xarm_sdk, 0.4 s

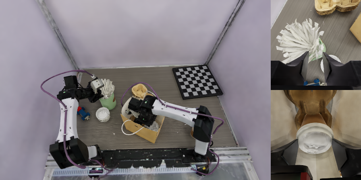R 159 -21 118, 2 3 -100, 87 -49 0, 78. L 323 264 242, 52 -67 -53, -85 -49 -22, 33. Camera -138 49 940, 56 1 -83, -2 -100 -3
right.set_servo_cartesian([158.7, -21.0, 118.3, 179.7, -2.3, 60.4])
right.set_gripper_position(759)
left.set_servo_cartesian([322.9, 264.1, 242.0, -157.6, -55.1, -78.8])
left.set_gripper_position(324)

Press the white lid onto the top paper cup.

right.set_servo_cartesian([150.0, -40.4, 115.1, 178.8, 3.0, 60.3])
right.set_gripper_position(726)
left.set_servo_cartesian([322.6, 263.4, 241.3, -158.0, -55.3, -78.7])
